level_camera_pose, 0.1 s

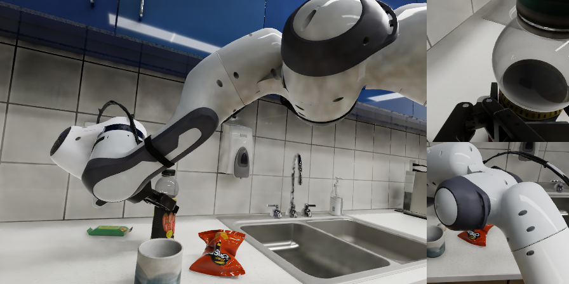R -123 171 656, 53 50 69, 80 -1 -60, 68. Camera 291, -1 -6 100, 100 -9 0
R469543414553550569580499440068

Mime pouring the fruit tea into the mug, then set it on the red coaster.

R469544414552551569580500440034
